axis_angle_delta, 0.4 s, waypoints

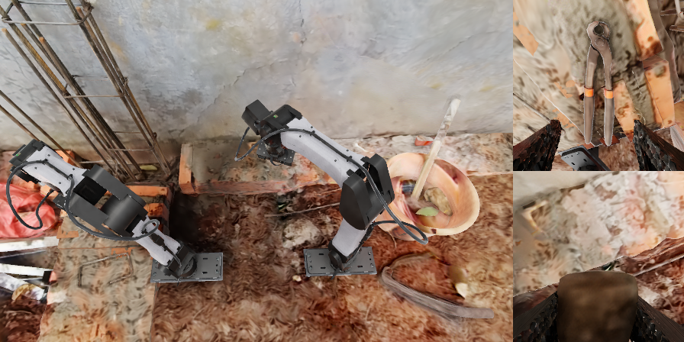R 288 -56 148, 26 -13 -96, -36 -93 3, 53. L 168 489 118, -3 -6 -100, 88 -48 0, 66. Camera -177 32 948, 46 -2 -89, -4 -100 0

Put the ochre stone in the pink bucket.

right position: -5.6 -14.6 2.8; rotation: 0.63 0.71 0.32 5.0; gripper: 4.7
left position: 0.0 0.0 0.0; rotation: -0.10 0.81 -0.58 0.1; gripper: 6.6
